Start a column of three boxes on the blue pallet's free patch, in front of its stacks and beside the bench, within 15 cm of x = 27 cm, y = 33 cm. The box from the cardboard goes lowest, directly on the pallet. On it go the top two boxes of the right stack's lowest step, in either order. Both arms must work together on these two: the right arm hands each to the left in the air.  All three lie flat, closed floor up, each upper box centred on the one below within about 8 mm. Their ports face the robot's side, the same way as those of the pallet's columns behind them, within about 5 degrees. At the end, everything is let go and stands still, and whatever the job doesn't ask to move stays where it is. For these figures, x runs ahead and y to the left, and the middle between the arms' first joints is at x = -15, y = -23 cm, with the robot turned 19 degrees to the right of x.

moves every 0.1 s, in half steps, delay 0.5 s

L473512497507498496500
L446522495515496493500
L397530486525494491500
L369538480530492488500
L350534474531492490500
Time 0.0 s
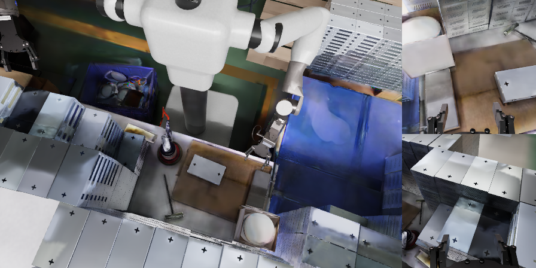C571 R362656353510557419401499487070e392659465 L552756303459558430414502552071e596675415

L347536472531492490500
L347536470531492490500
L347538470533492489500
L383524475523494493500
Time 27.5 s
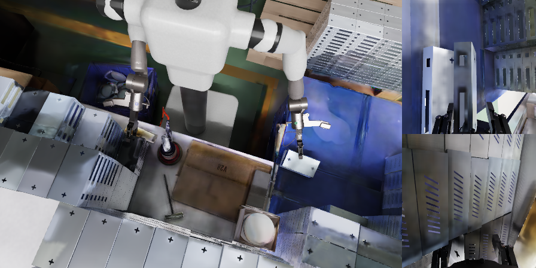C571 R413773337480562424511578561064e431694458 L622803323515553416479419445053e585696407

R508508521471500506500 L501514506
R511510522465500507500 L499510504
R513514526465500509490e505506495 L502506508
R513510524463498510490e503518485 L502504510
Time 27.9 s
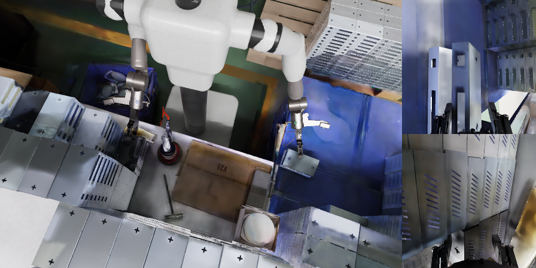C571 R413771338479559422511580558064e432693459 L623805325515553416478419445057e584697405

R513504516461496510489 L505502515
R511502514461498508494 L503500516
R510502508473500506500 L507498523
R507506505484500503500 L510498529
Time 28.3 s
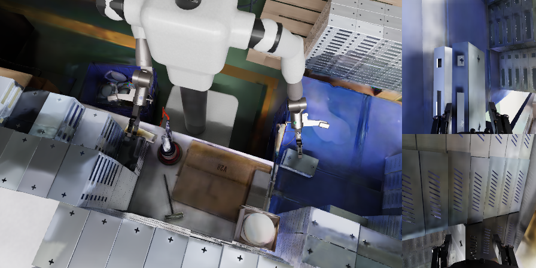C571 R414770341476535410505593535060e434693459 L623807326515553416479419445057e583698404

R504502499492500500500 L512488528
Re485504497 L511476524
Re482502500 L508462517
R504498499 L504454511
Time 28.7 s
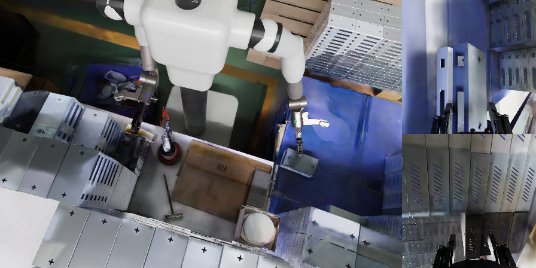C571 R417770344477509403498600509050e435697455 L624807328514553416479419446057e584698405

L503468505
L505488505
L502498502
L504498501
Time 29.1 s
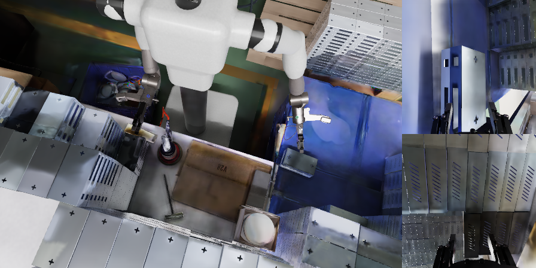C571 R417770344477505403498600506050e434699453 L625803332514553416479419445057e585694408

L505498503
L505500503
hold
hold
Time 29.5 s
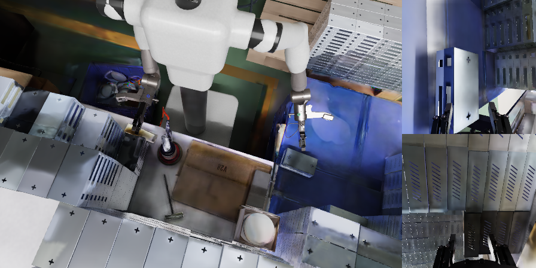C571 R417770344477505403498600506050e433699453 L625799333514553416479419445057e586691412

hold
hold
R497502495500500500493
R496502489500500500493
R494504481500500500494
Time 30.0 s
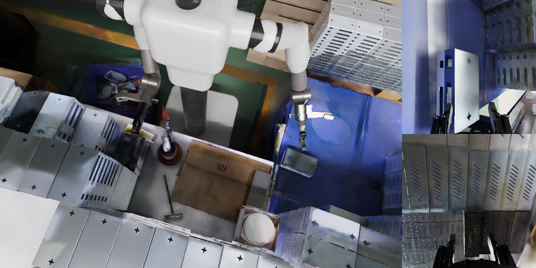C571 R417770344477505403498600506050e433699453 L626799333514553416479419445057e586690412

R494504479
R494502481
R497502484
R498502488
R498502492e485504495
R499502496500500500460e485504497
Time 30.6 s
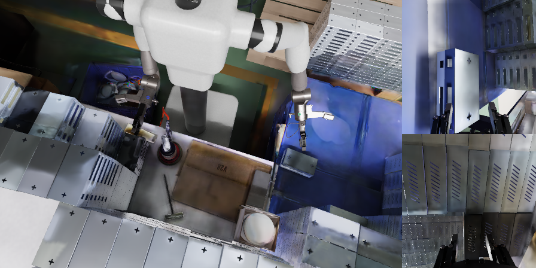C571 R416770341477505403498600506043e433700452 L626799333515553417479419445057e586690412

R499502496500498502460
R499502496500500502471
R498500498500500500472
R498500498500500500472
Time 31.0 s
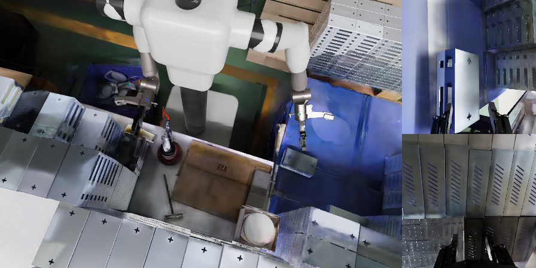C571 R416770339476505403498600506042e432701450 L626799333515553417479419445057e586690412

R500502500
hold
hold
hold
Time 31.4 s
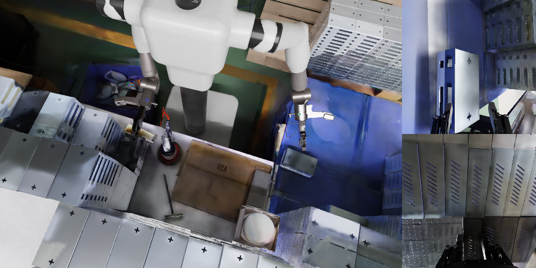C571 R416770339477505403498600506028e431701450 L626799333515553417479419445057e586690413

hold
R502494502 L496478501496504503500
R507486503 L494458501493506506500
R518464507 L491416508487510507500
R528444507 L484386511484514509500
R551418510498490498490 L464382513484514511500
R570400512498484498490 L447388511484514511500
R596414501498470498490 L414416507484514511500
R614434489497460496490 L393442507486512509500
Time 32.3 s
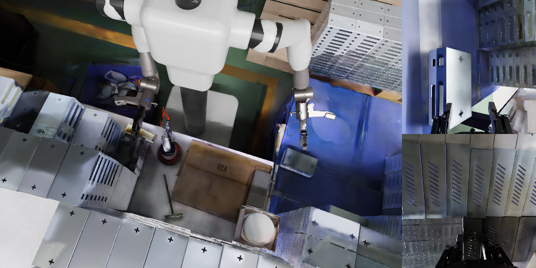C571 R417768339476506403497600506028e431699453 L624790332509548413480415451057e588684416

R623454475495452497490 L376458505487510509500e454484546
R630466465495448497490e474516485 L374464503489508508500e448492543
R628472459495448497490e480530471 L378464501489508508500
R624468456495450495490 L375464499487510509500
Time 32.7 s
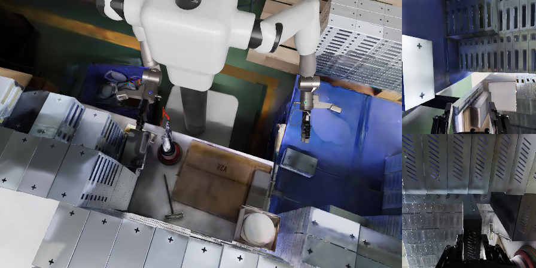C571 R431752340488505401497600506028e428692460 L613768333496537407483408464057e588672425

R628468456493448495490 L374464501488508511500
R628466456491448498490 L374466501490508510500e452500526
R612470461493454497490 L374466501489508508500e454502524
R599472464495460497490e507546435 L379464498487508509500
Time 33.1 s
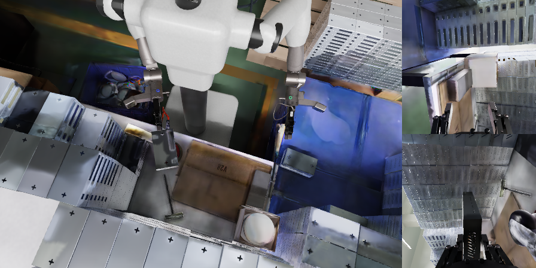C571 R457746334525505403498600505028e422693458 L588760333487528405485405474057e580669432

R568480474495472497490e513534452 L375464497488508511500
R541480479495484497490 L375464497488508511500
R518488490498492498490 L375462497488508511500
R509490496 L377464497488508511500e493520495
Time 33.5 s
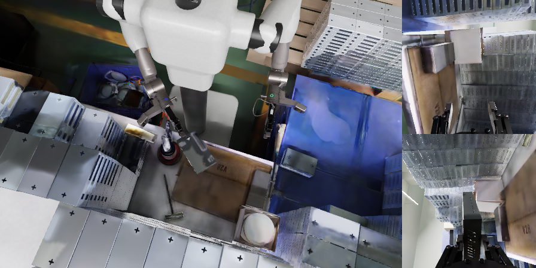C571 R483742327558502419499600502028e418702448 L562753333479519404489402483057e573668437

R504492499 L387466497487508509500e504524489
R504492499 L395470497489510508500
R504492499 L430478496493506506500
R504492499 L456486497
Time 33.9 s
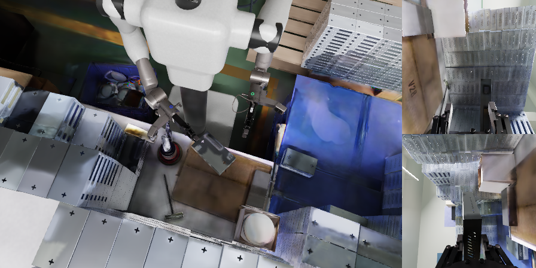C571 R493740323569501428499600501028e418707440 L537746333472510405495400492057e568670439

R502492500 L482494500e514508491
R502494500 L494496499e518506490
R502496500 L496498501
hold
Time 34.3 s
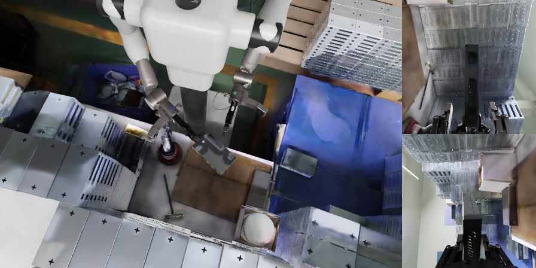C571 R493741323569501428499600501028e418707439 L517740332466501406499400499057e567674438

hold
hold
hold
hold
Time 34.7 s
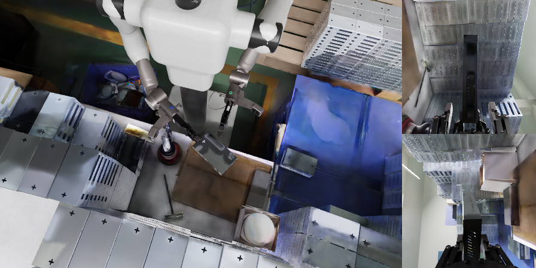C571 R493740323569500428500600500028e418707439 L515739332466501406499400499057e567675437

L499500484498500498489
L498500470495498497489
L496498460495498497488
L494500460498498498494e512530479
L492496463e518528476
L487496466
L491496475
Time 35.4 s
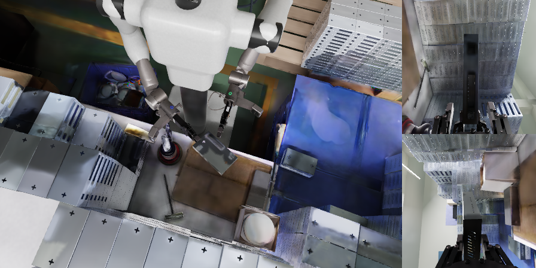C571 R493740323569500428500600500028e419707439 L514739329466500406499400501048e568677436

L494496483
L498500492500500500460
L500500498498500500460
L500500500500500500471
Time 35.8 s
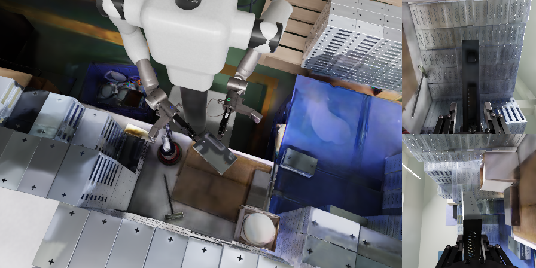C571 R493740323569500428500600500028e419707439 L513740322467500405497400501043e569681433

L500500500500500500473
L500500500500500500473
L500500500500500500473
hold
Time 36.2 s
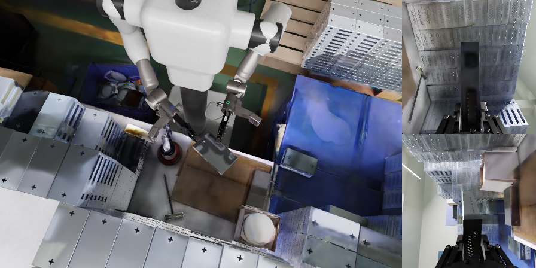C571 R493740323570500428500600500028e419707439 L512739320467499405498400502028e568683432

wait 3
R500500500500500500522
R500500500500500500522
R500502500500500500519
R498504500
R498504500
R498504500
R498504500
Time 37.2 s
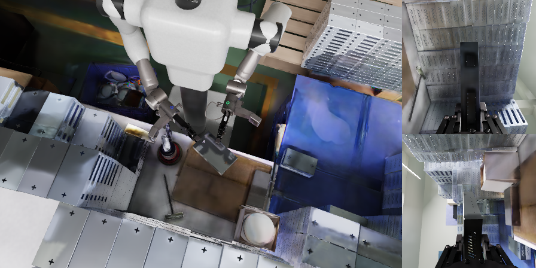C571 R493739323570500428500600500045e419707439 L512739320467499405497400502028e568683431

R496504503500500502506
R493502506500500500506
R486500513500500500518
R482500520500500500516
R471500530500500500510 L516504501502498500490e519496494
R461502539 L533508501e524490495
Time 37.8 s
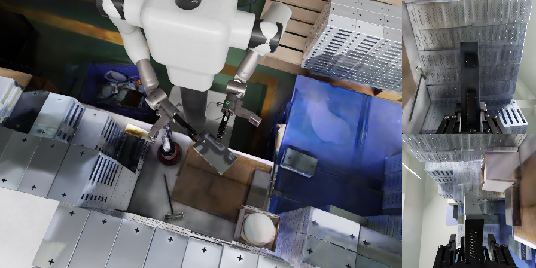C571 R493739323570500428500600500051e418707440 L512739320467499405497400502028e568683431

R458504543 L568518504507496494490
R460502545 L599526506511492492490
R470502533 L624530509513490491490
R480502520 L633532510513490491490
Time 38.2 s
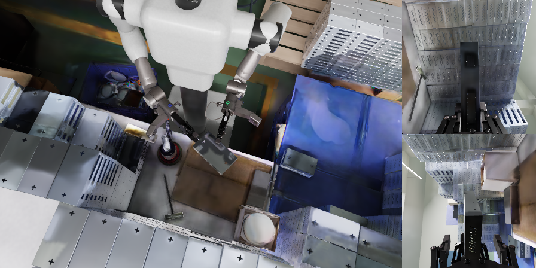C571 R490739327570499428501600500069e415705442 L513739320468499405498400501028e570682431

R492500510 L639534510512490489490
R497498505 L641534510512490489490
L641534510514490489490
L641534510514490489490
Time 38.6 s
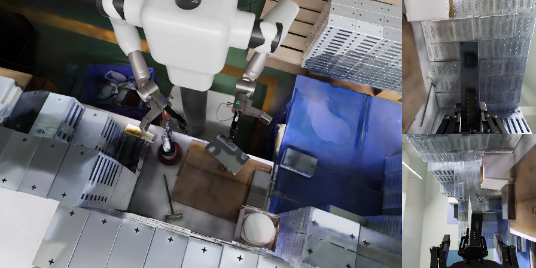C571 R482740334570500428500600500069e411700447 L531744321473506404495400495028e576677431

L641536510514488489490e512486498
L643534510513488491490e507494496
L647532509513488491490
L645534509514488489490
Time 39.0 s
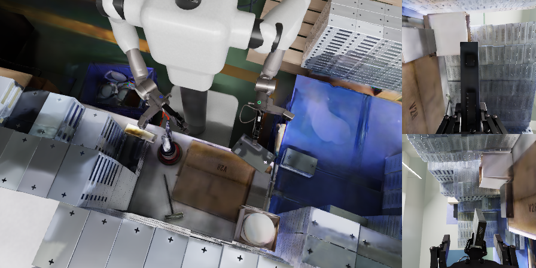C571 R481739335570500428500600500069e409699448 L559750323481516403490402485028e582671431

L642534508514488489490
L642534508512488489490
L620554500514488489490e510538471
L599578496516486489490e501556467
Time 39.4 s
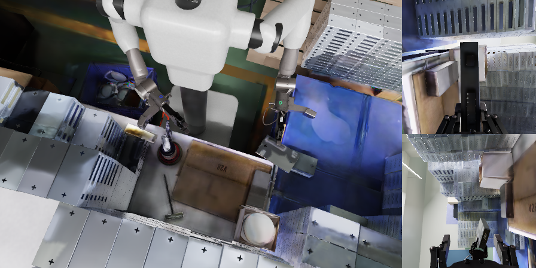C571 R481739336570500428500600500069e409699448 L587757325489526404487404475028e586669429

L559592488513486491490
L529604484513488491490
L509592484511490494490
L505572485507490496490
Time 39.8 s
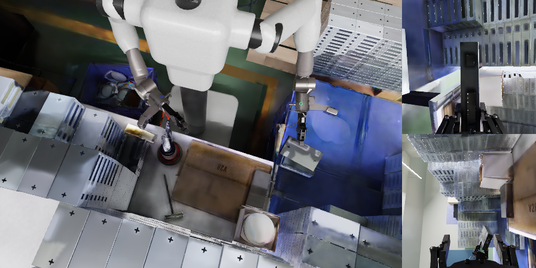C571 R481739336570500428500600500069e409699448 L614766327499537407482409463028e590672423

L504546491505494497490
L503532495
L505514497
L504504497
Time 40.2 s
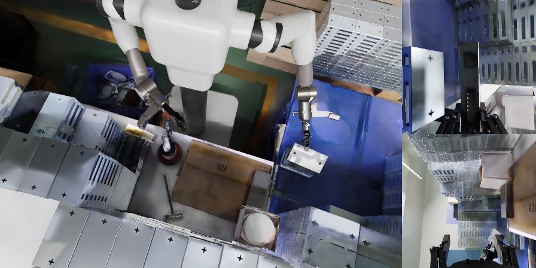C571 R481739336570500428500600500069e409699448 L622785325509546411480414454028e589683417

hold
hold
L502506498
L502512498
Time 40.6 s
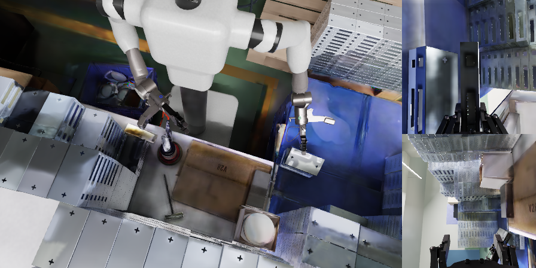C571 R481739336570500428500600500069e409699448 L622793324512548413480415451028e587689413

L500516498
L500518498
L500514498
L500510498
L500502500500500500514
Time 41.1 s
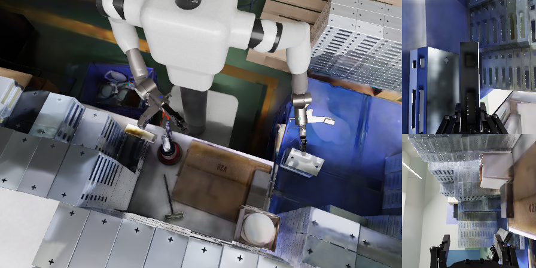C571 R481739336570500428500600500069e409699448 L623794324512548413480415451028e587690412

L498498500500500500511
L498498502502500500517
L503502505502498500509
L506504509500498500511
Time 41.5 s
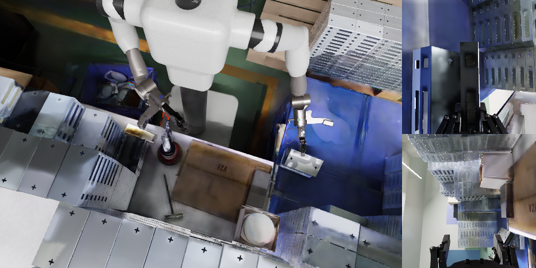C571 R481739336570500428500600500069e409699448 L623796323512548413480415451028e586692410

L506506509500498500507
L504510509502498502509
L502510508502500502506
L502512508500500500505
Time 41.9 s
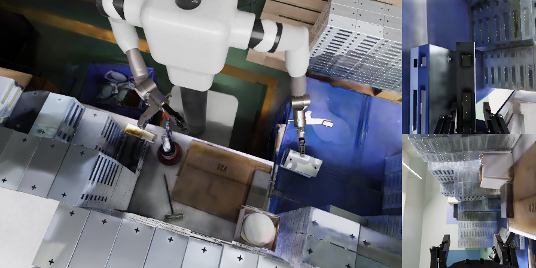C571 R481739336570500428500600500069e409699448 L622796323512548413480415451044e586692410

L502514508
L502516508
L502516510
L500514508
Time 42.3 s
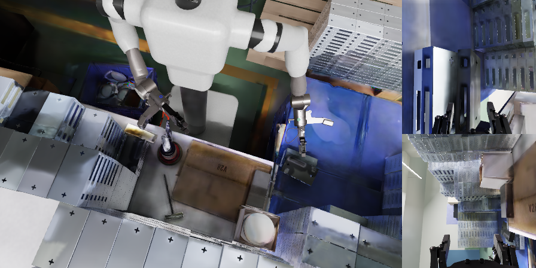C571 R481739336570500428500600500069e409699448 L623797324512548413481415451055e586693409

L499512506
L500508510
L503506514
L504506518
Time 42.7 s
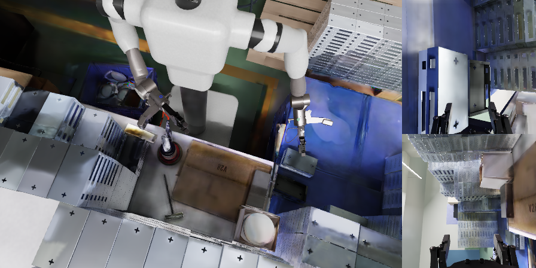C571 R481739336570500428500600500069e409699448 L624799325512547413480415451057e585694408

L504506520
L505502525
L508500529
L510494529
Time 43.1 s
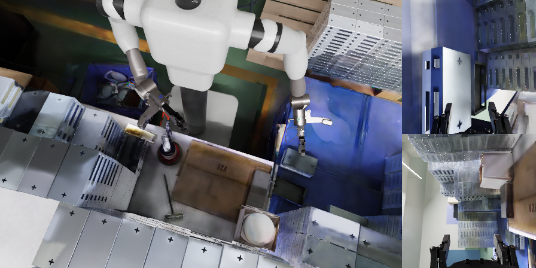C571 R481739336570500428500600500069e409699448 L624800326512547413480415451057e585695407

L509486523
L506468517
L505456515
L507446515
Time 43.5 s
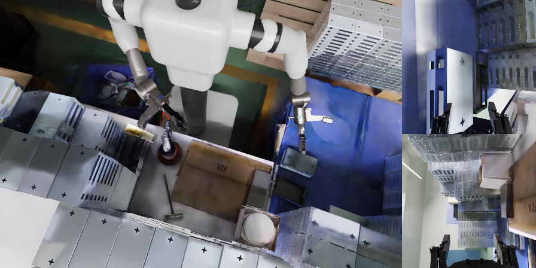C571 R481739336570500428500600500069e409699448 L625800330512547412480415452057e585694408

L507442513
L504456511
L504472509
L504488507
